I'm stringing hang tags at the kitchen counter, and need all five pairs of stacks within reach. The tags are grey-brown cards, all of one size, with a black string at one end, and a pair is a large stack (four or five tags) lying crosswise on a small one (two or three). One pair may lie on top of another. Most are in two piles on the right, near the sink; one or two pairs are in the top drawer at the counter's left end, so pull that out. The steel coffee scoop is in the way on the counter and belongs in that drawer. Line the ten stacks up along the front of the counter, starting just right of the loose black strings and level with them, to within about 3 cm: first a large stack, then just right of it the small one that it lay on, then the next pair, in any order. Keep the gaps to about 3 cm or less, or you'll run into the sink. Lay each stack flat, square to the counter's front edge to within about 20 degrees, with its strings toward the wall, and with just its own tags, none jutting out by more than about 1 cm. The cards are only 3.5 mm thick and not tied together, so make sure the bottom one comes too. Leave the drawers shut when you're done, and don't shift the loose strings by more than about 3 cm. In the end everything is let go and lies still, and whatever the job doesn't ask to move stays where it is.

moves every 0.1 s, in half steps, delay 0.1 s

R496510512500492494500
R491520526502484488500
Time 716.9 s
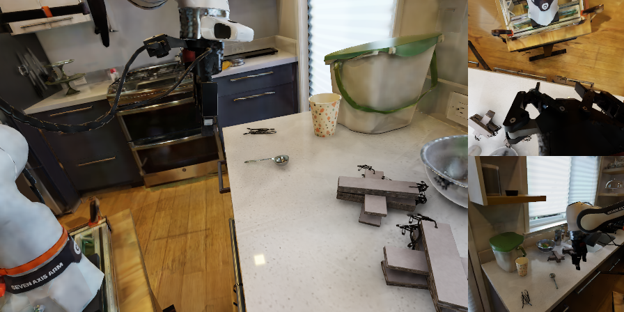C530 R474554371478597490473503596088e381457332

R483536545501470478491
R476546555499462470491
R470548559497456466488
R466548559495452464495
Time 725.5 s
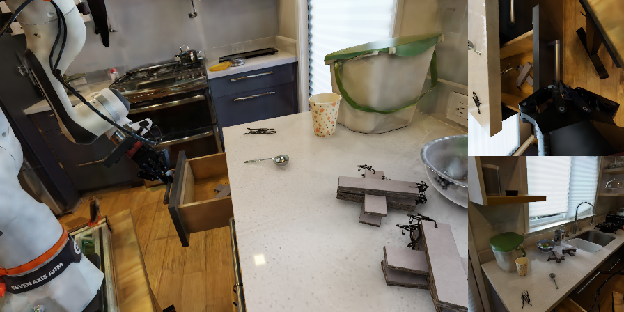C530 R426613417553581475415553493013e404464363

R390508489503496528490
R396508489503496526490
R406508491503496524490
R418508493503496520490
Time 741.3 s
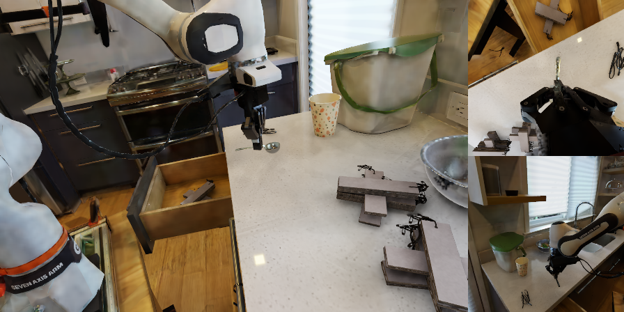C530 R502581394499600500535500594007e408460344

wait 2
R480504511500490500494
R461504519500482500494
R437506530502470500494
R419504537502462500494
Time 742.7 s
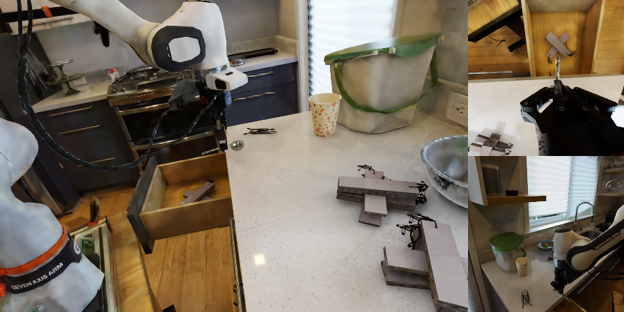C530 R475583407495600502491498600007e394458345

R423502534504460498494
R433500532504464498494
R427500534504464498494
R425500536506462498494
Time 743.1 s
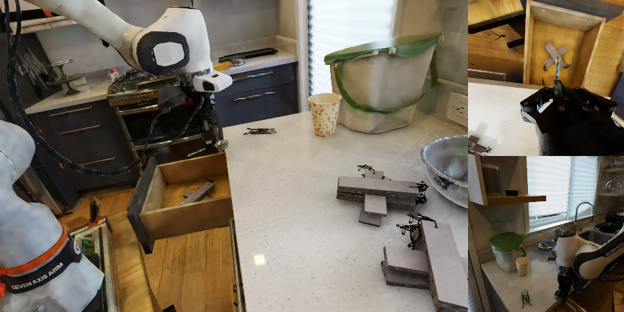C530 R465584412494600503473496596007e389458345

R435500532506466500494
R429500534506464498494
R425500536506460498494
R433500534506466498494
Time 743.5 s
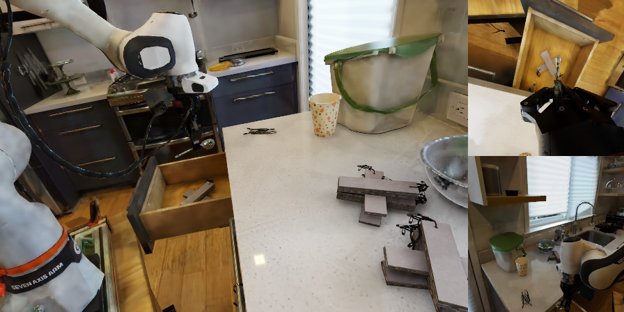C530 R454585416492600504455493589007e384457344

R429502536506464498494
R425502538506462498494
R435502534506466498494
R435520532506464498494
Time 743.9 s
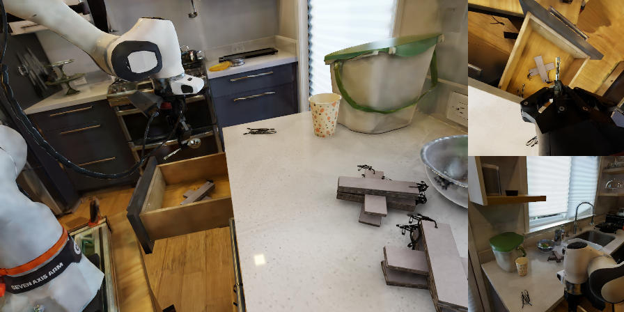C530 R443586421491600505440491579007e381457343

R435536530506464498494
R441544528506466500494
R451564524506470502494
R463580521506474502494
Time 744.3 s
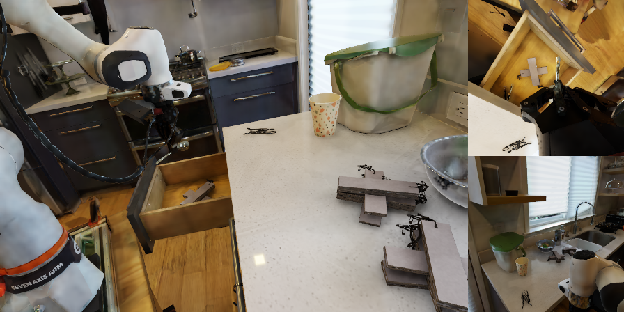C530 R434591424492599505427490568007e382458344

R471594519506478504494
R479576517504484504494
R483580517504486504494
R487584518504488504494
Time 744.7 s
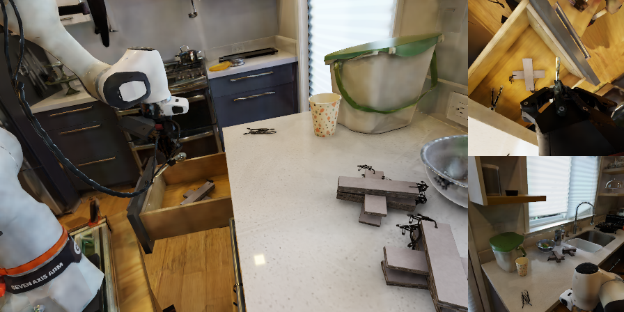C530 R431602424490599507422488561007e389458348

R487590518504488502494
R489596516502490502494
R491590516502492502494
R493582516
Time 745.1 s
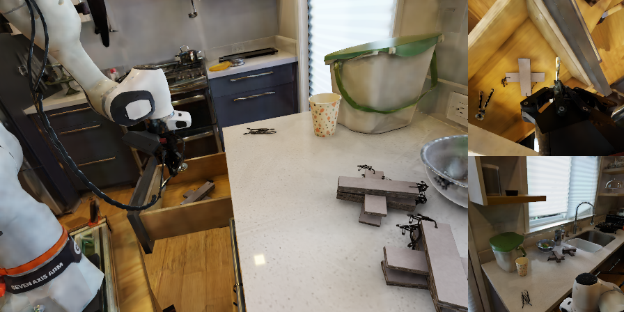C530 R429612424490599508419487557007e398460354

R496558514
R498550514
R501540518
R501536520
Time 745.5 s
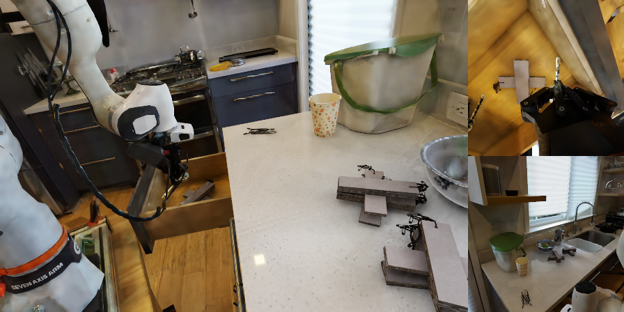C530 R429621424489599508418486555007e407464359

R501534520
R501534520
R503530518
R503530518
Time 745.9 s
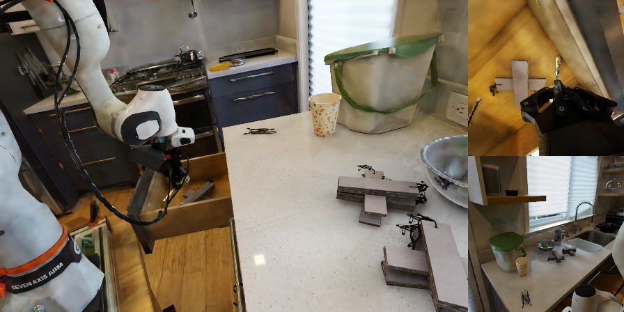C530 R428624424489599508418486555007e410466361

R503528518
R503528518
R501522518
R501518518
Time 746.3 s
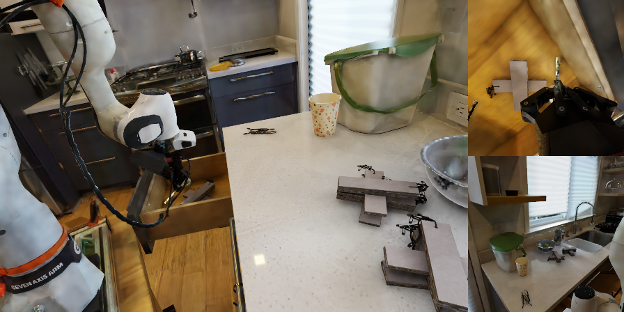C530 R429627424489599508418486555007e412467363

R502514516
R502510516
R502510516
R502510516
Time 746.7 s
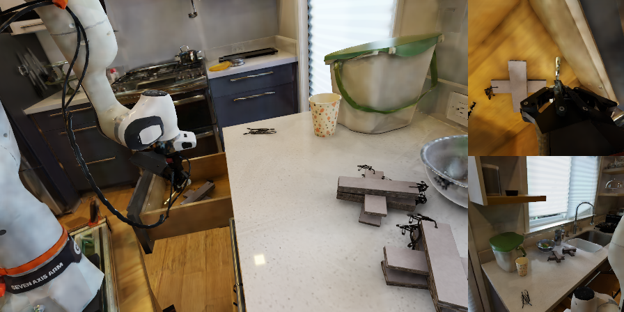C530 R429627425489599508418486555007e413468364

R502510514
R500508510
R500506504
hold
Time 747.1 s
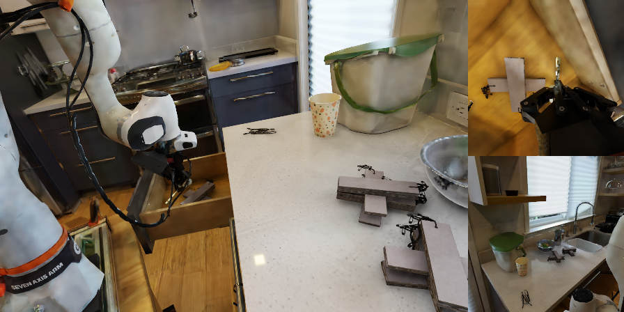C530 R429628426489599508418486556007e414468365

hold
hold
hold
R500500498498500502514
R500500498498500502514
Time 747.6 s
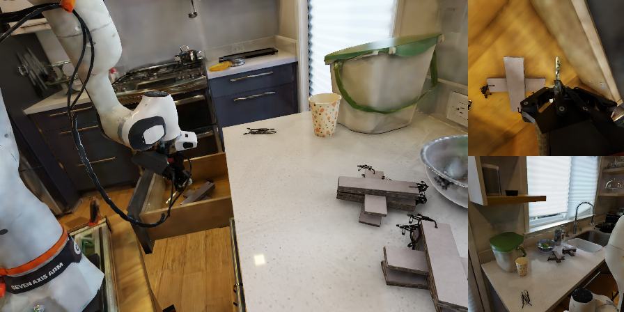C530 R429628427489599508418486556007e414469366

R500500498498500502513
hold
hold
R500496500
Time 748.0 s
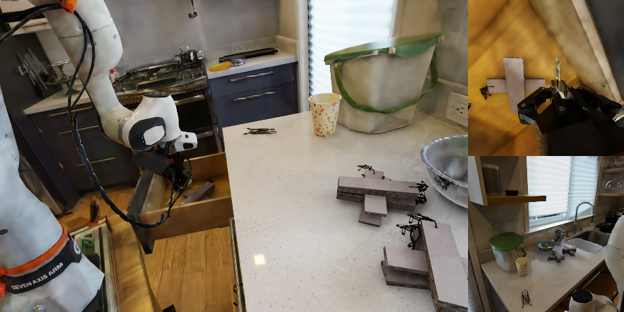C530 R429629427489599508419486556021e414469366

R500474498
R500452496
R502414496
R504382494
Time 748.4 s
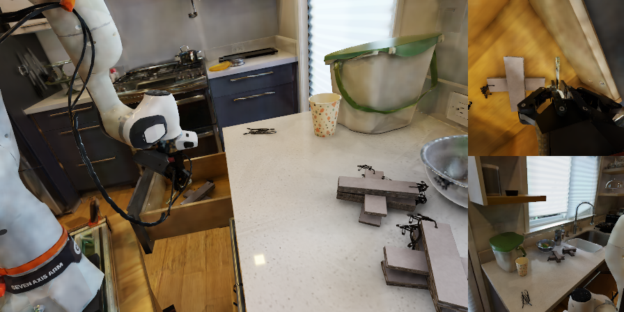C530 R429626427487599507419485557021e412467363

R529390475498504492517
R553410456494510488517
R554442448492512488514
R556470442490516488521
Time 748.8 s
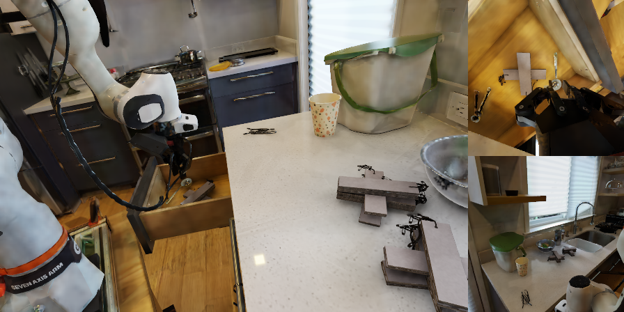C530 R434614427490599507420488559035e404462356

R552488444490516488517
R548498448492516490514
R541500455492514492500
R531498465494510494500
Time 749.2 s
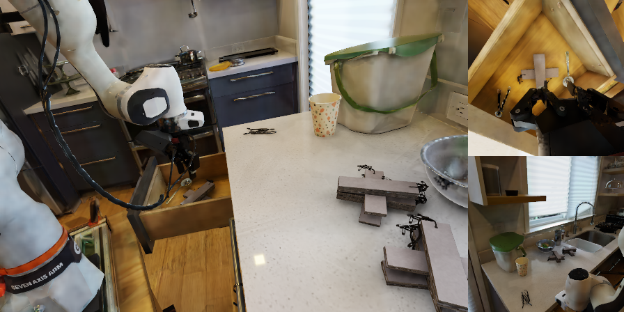C530 R443612420495600503425494566055e402461353

R525498471496508494509
R517498477496508494509
R515498480496506496507
R515498482496506496500
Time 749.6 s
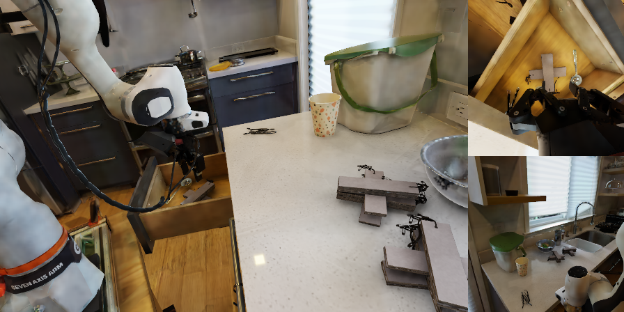C530 R447612417498600501428498569064e403461353

R515498482498506496500
R515498482498506496500
R512498486
R508498490
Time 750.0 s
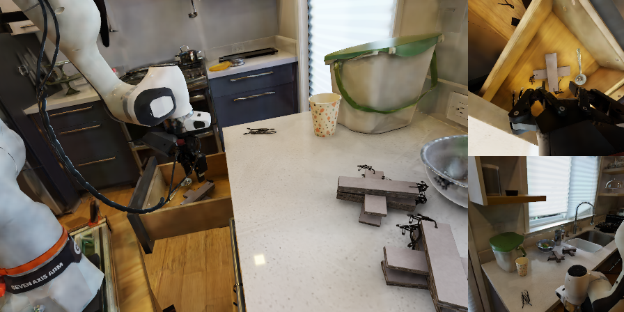C530 R450612415499600500430499571064e403461352

R502498492
R500498494
R500498496
R500498496
R500498496
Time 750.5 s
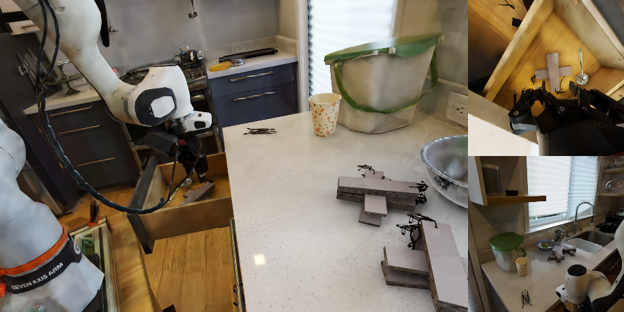C530 R450612415499600500430499571064e404461352

R500498496
R498498496
R498498496
R498498496
hold
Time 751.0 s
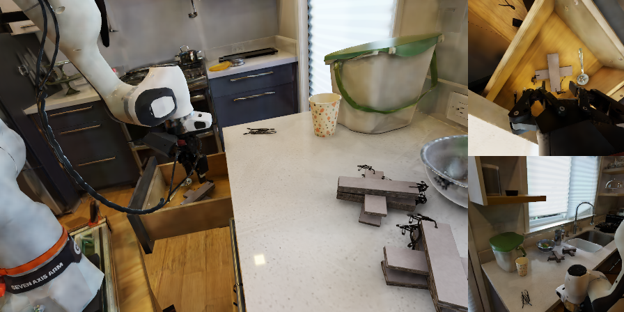C530 R450612414499600500430500572064e403461352

hold
hold
hold
hold
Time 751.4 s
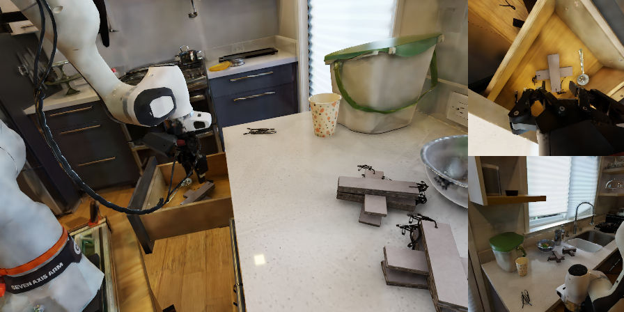C530 R450612414500600500430500572064e403461352

hold
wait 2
R496522498
R490544494
R490562492
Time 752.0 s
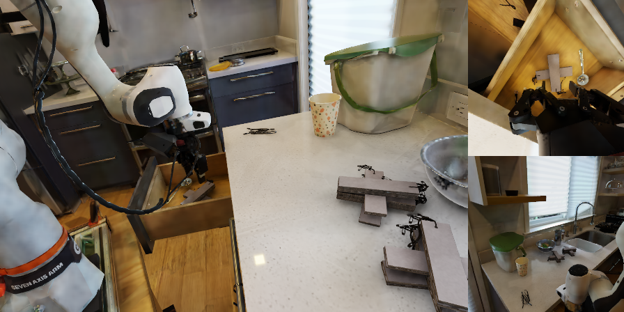C530 R450612413501600500430501571064e403461352

R490572494
R494570498
R498558502
R500550506
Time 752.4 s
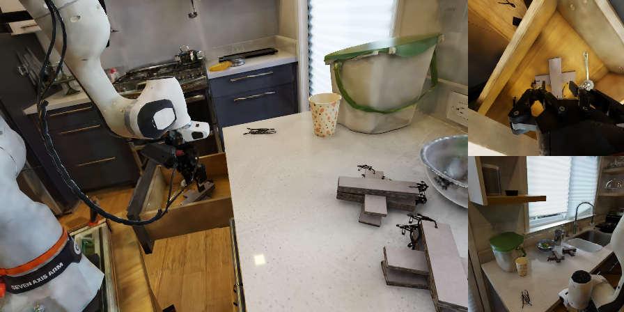C530 R448620411501600500430501571064e409463355

R502542508
R504536510
R506534512
R506532512
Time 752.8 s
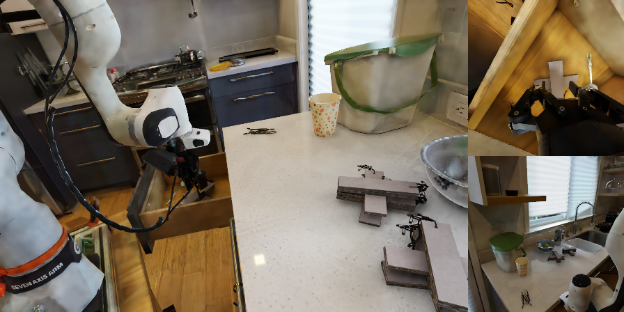C530 R448624411501600500430500571064e413465357

R508534512
R508534510
R508530510
R508524508
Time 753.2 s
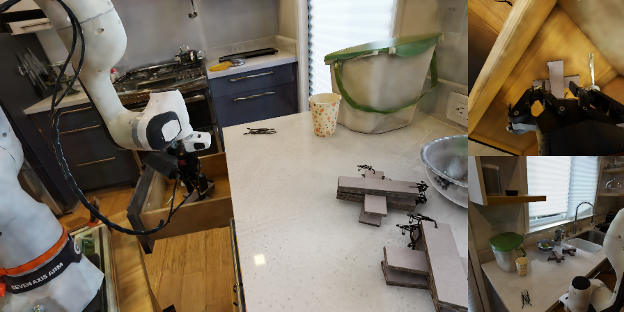C530 R447627411500600501430500571064e416466358

R508520508
R508516508
R508514508
R508514508
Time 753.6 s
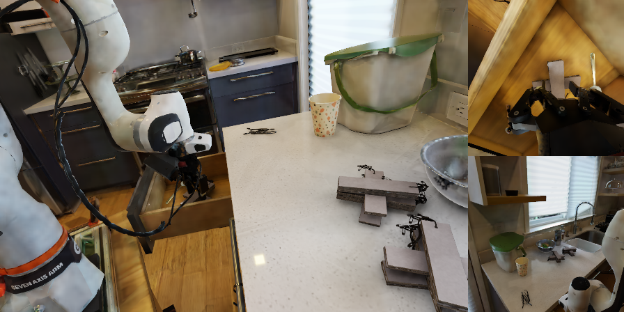C530 R448627412500600501430500571064e417467359

R506514506
R504512504
R502508502
hold
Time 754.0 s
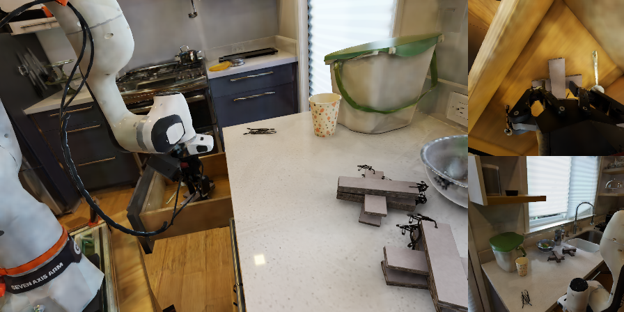C530 R448629412500600500430500572064e418468361

hold
R500496500
R500494500
R498496500
R498496498
R498496498
R498496498
R498496498
R498496498
R498496498500500500460
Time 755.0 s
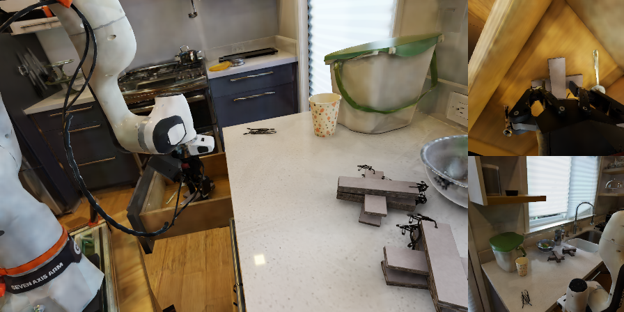C530 R449630413500600500430500572064e419469361

R498494498500500500460
R498496498500500500460
R494500496498500500460
R494502496498500502460
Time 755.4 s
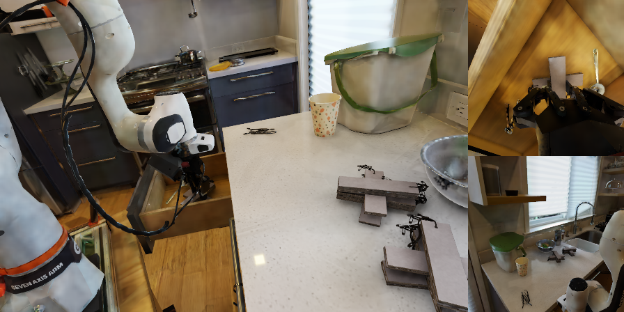C530 R449629413501600501430500572036e418468361

R494504496498500502465
R494504496498500502465
R494504496498500502465
R494476496
R496448496498502502490
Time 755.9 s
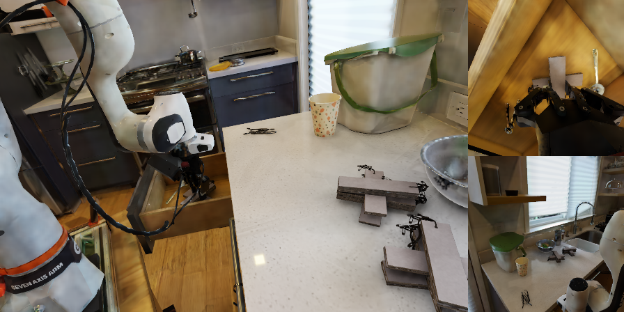C530 R449629413500600500430500572036e416467360

R502404496498512500490
R516364496500520498490
R524336493500526496490
R524324489500528494490
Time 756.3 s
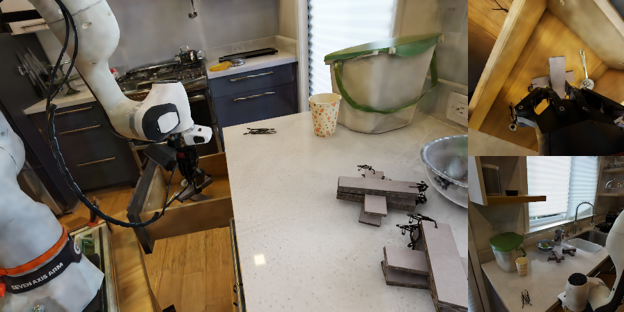C530 R448616414497600500438498579035e406463354

R522320489500530494490
R520322491500530494490
R548344505502534496490
R577364520502538496490
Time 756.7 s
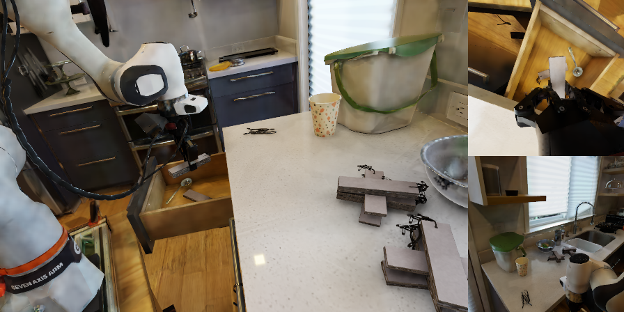C530 R450596413499600498449501586035e389458346

R599408529504536498490
R611446535504530502490
R617476534502526504490
R591492529500518506490
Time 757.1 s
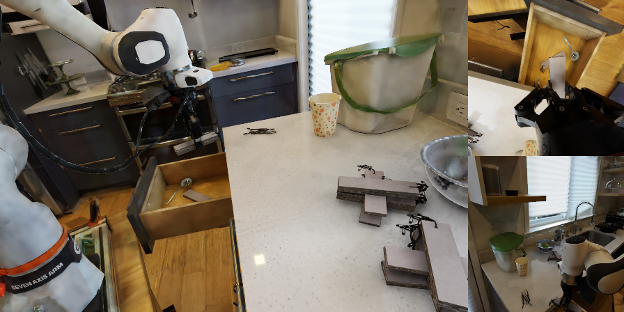C530 R460582415502600500464501593035e384457343

R593498533500516506490
R597498535500518504490
R609492539500520502490
R589492531500516502490
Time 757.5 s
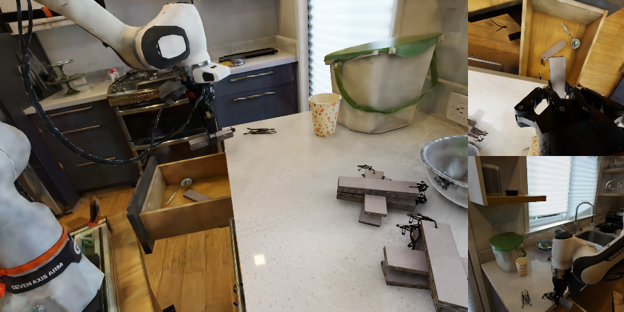C530 R473581418502600500474501596035e395458347

R593494533500516504490
R599494533500518504490
R611492535500520502490
R593494529500514502490
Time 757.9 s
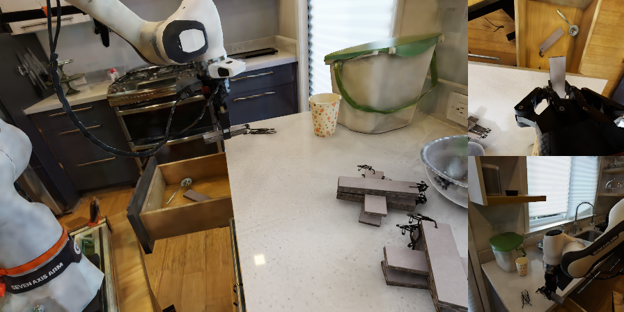C530 R483580422501600500482501598035e404460349

R597498529500516502490
R601502529500518502490
R609502531500520502490
R591502525500514502490
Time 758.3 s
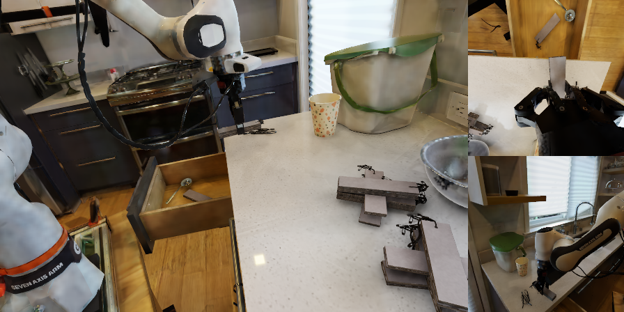C530 R494580425501600500490500599035e413463351

R579520522500512502490
R563534518500508502490
R554540514498508502490
R550538512498506500490
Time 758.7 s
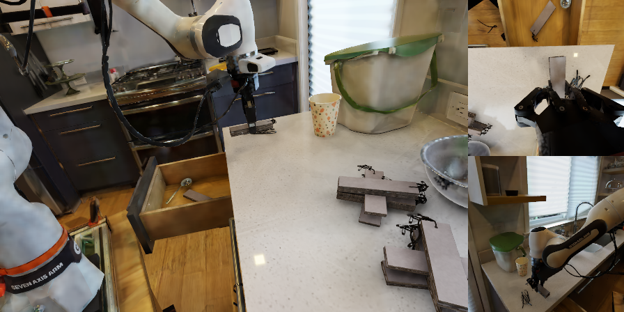C530 R500583427500600500494500600035e419467353

R546528513
R538524511
R534520511
R530520509
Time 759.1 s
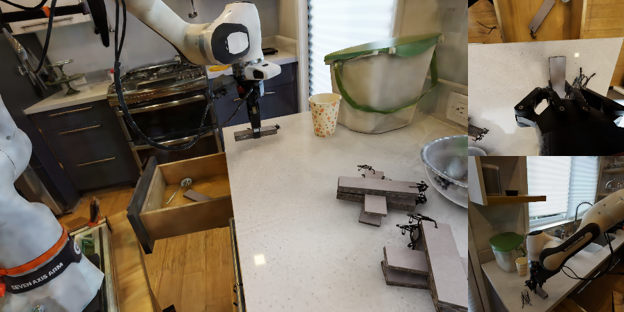C530 R502588427498600499496501600035e424469355

R530522509
R532518509
R532518509
R532518509
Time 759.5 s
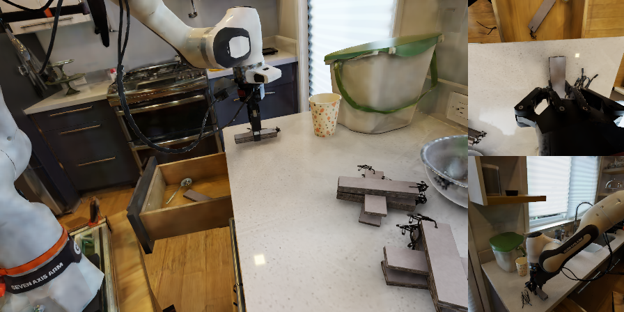C530 R502590427498600499496501600035e425470356

R532514509
R530510509
R530508507
R530504507
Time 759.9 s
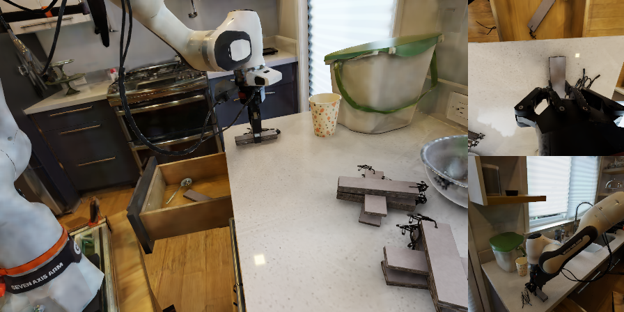C530 R502591427498600499496501600035e426471356

R530504507
R530504507
R526504507
R518504505
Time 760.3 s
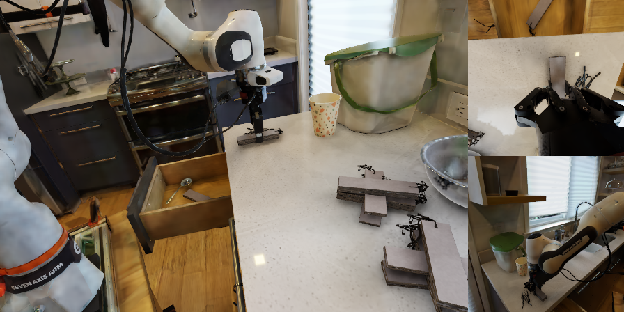C530 R505591428500600499496501600035e426471356

R510502504
R504500502
R500498502
hold
